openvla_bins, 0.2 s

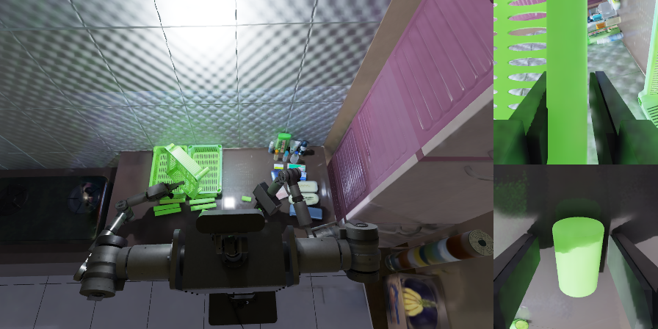R 63 243 1454, -35 63 69, 57 73 -38, 35. L -320 94 1354, 92 -34 19, -11 24 96, 15. Camera 1419, 0 -46 -89

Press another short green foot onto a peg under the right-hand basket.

128 128 129 129 128 127 69 128 128 128 128 128 128 0
